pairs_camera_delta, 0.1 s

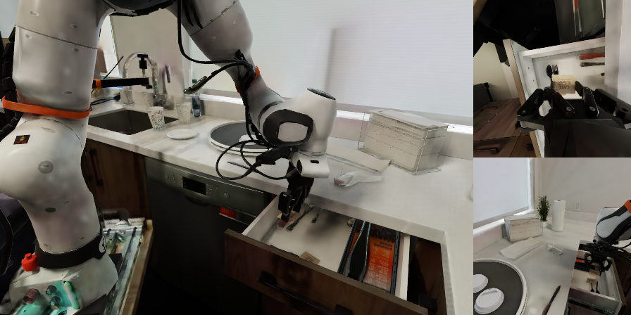R 153 160 766, -12 88 46, 66 -27 70, 57. Camera 432, 0 -92 -39

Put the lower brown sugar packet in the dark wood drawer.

position x=+17 y=+42 z=+8 rotation rx=+2.0 ry=-0.8 rz=-0.4 grip=-39
